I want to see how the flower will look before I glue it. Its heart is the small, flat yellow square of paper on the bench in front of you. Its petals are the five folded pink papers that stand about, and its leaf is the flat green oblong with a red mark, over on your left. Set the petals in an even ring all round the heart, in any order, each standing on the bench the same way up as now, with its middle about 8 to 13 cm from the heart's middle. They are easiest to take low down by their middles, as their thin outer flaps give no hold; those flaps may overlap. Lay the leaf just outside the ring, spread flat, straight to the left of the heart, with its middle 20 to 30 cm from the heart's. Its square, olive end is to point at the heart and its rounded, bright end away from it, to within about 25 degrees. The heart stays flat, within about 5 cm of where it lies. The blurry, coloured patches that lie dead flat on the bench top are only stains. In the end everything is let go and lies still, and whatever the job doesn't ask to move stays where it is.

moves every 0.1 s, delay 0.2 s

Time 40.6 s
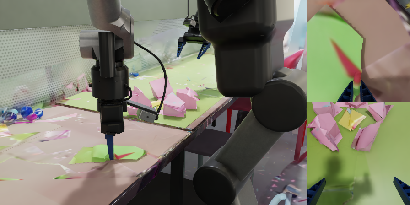C517 R540552595462579451421500562101e614470593 L475591427501600500520500402008e486469389

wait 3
L499496503500503500493
L499492507500506500493
L496493518500517500493
L494496527500527501493
L493498534501531501493
L492499535501532500493
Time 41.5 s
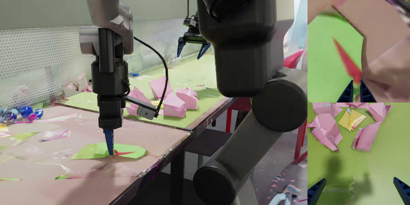C517 R540552595462579451421500562101e614470593 L474589433501600499496499400008e484470391

L491499535501532500493
L491499535500532501493
L492500535500532501493
L492500536501533500493
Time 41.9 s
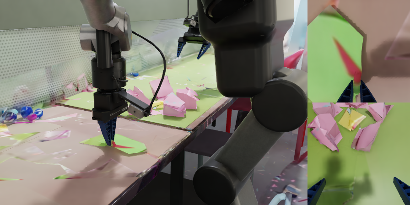C517 R540552595462579451421500562101e614470593 L471589447500600500450500414008e478475398

L492499535500532500493e488516519
L492499535500532501493e489517520
L494500536501532500493
L493500535500532500493
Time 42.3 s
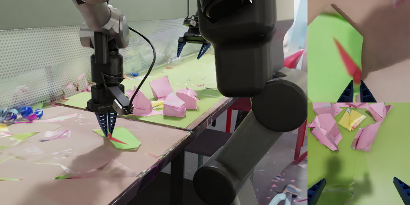C517 R540552595462579451421500562101e614470593 L468588461500600500414500448008e473480407

L491499535500532500493
L492499535500532500493
L493499531500527500493
L494500527501524500493
